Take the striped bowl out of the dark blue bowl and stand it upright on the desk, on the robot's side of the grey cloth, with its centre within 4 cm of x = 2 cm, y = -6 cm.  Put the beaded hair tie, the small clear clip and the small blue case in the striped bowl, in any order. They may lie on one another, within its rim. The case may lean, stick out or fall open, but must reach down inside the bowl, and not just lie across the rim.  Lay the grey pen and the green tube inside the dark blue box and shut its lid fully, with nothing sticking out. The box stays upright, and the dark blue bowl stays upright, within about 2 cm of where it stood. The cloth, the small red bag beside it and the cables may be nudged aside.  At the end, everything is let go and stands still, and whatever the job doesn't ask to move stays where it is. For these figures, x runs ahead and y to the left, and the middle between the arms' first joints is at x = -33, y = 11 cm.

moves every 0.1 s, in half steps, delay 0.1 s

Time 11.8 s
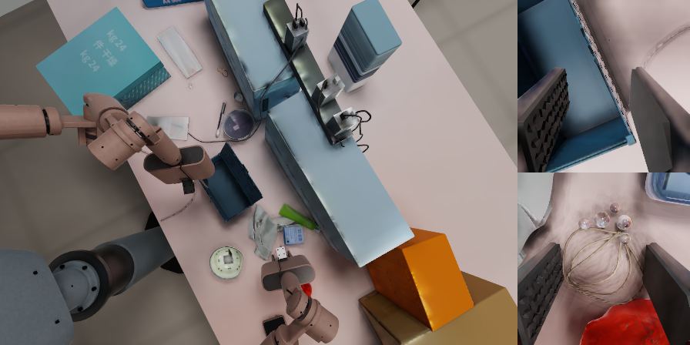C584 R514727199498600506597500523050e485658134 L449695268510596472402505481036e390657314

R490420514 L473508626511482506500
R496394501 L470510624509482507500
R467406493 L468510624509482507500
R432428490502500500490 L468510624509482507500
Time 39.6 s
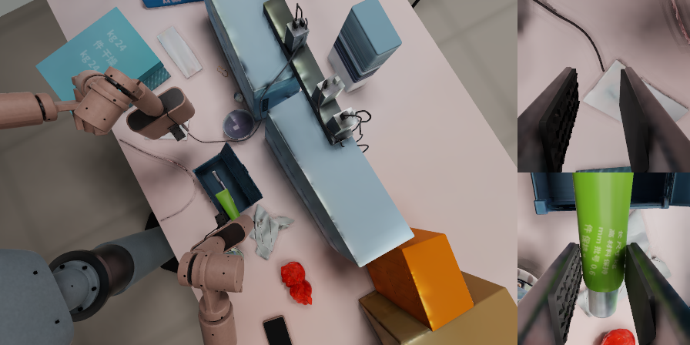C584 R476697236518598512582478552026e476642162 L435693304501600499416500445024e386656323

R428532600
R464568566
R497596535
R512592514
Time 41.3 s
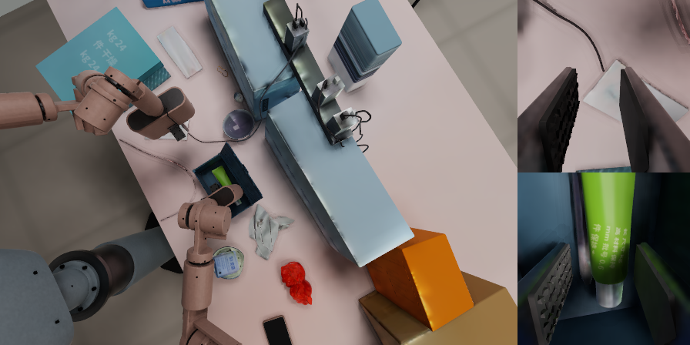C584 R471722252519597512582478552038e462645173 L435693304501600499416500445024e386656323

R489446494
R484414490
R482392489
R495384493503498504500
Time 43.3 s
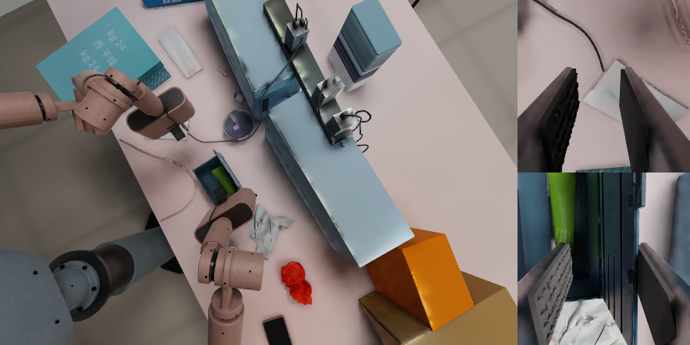C584 R476688254511591539581469550038e479642160 L435693304501600499416500445024e386656323

R459540472508500471500e494540477
R464546475508500472500e491536479
R470550478508502474500
R466534479504500485500
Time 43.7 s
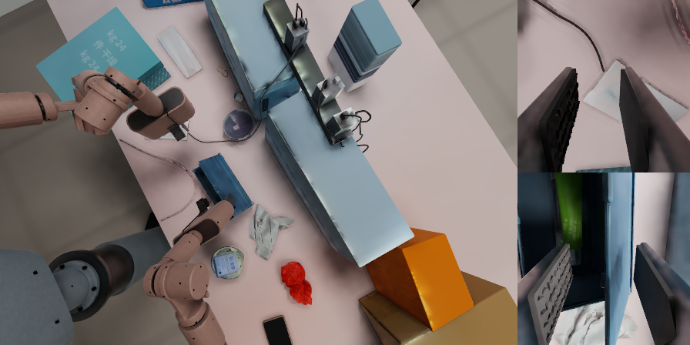C584 R469697248531585544573450546038e477650156 L435693304501600499416500445024e386656323

R464518475501498494500
R469506480
R476502486
R487500492
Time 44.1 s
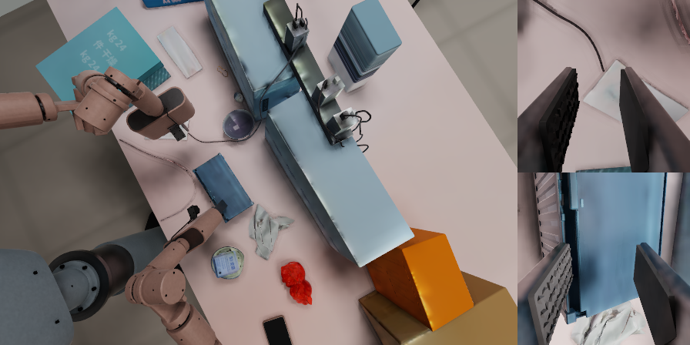C584 R463699244533583545571447546038e475653154 L435693304501600499416500445024e386656323

R495500497e505490503
Re507490503
hold
hold
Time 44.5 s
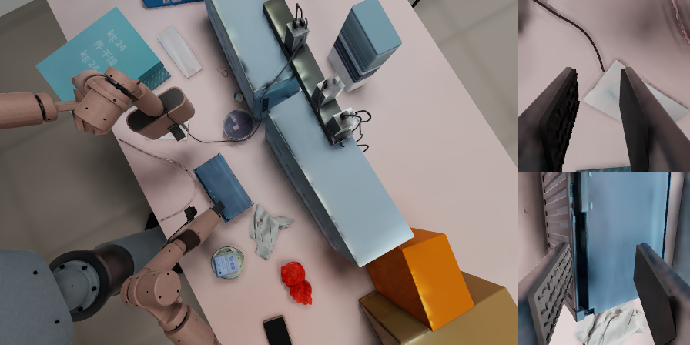C584 R462699244533583545571447546038e476652155 L435693304501600499416500445024e386656323

hold
R502474500
R504448497
R527432478488500500500
R548426458474500502500
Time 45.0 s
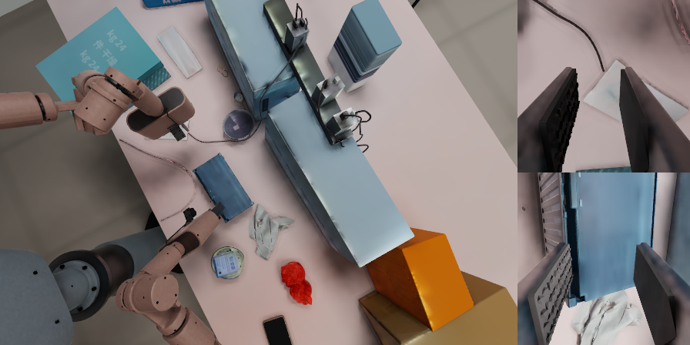C584 R464691241532585541571449549038e478647157 L435693304501600499416500445024e386656323

R560440453472502502500
R562458452472502502500e533432501
R549474462478500501500e526446498
R536480472486500500500
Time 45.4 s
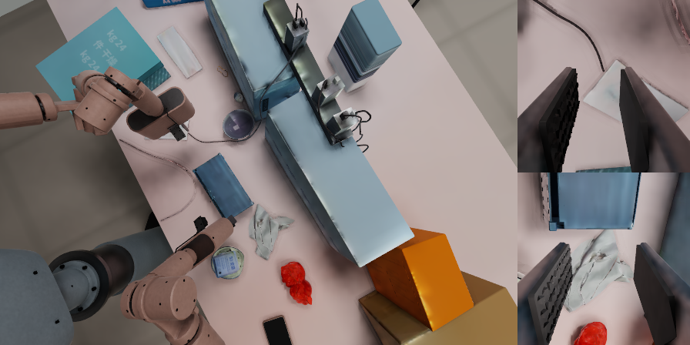C584 R475681232531592524572461557038e483635159 L435693304501600499416500445024e386656323

R518488485494500499500
R506496497
hold
hold
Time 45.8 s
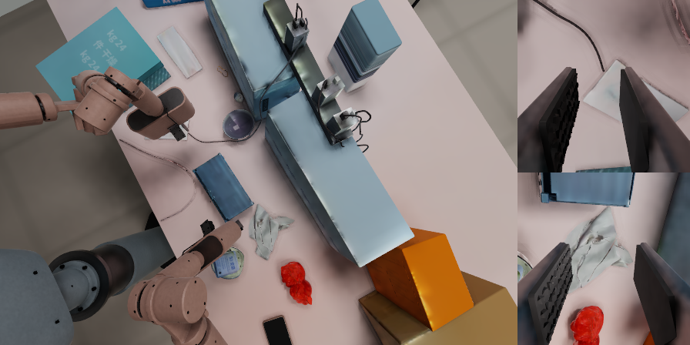C584 R478680230531593521572462558038e484632158 L435693304501600499416500445024e386656323

hold
hold
hold
hold
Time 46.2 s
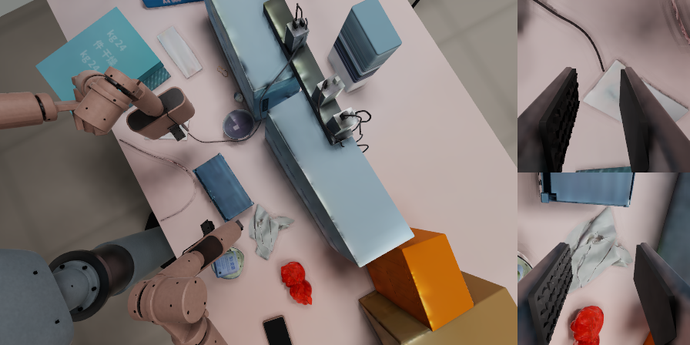C584 R478680230531593521572462558038e484632158 L435693304501600499416500445024e386656323

hold
hold
hold
hold
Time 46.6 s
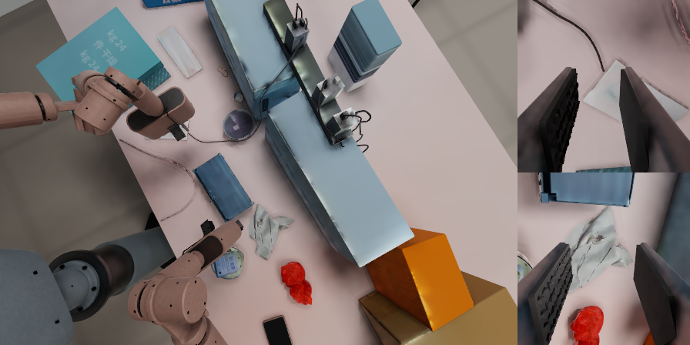C584 R478680230531593521572462558038e484632158 L435693304501600499416500445024e386656323

hold
hold
hold
hold
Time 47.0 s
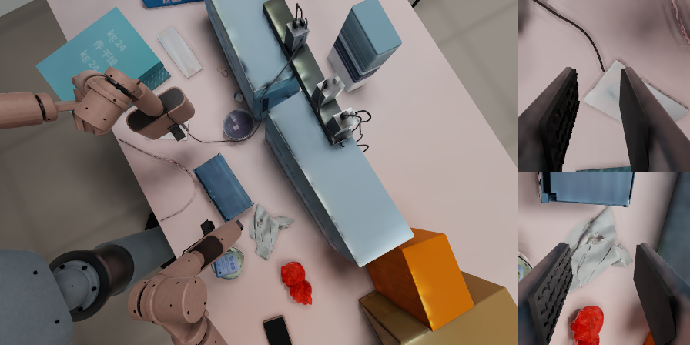C584 R478680230531593521572462558038e484632158 L435693304501600499416500445024e386656323

done
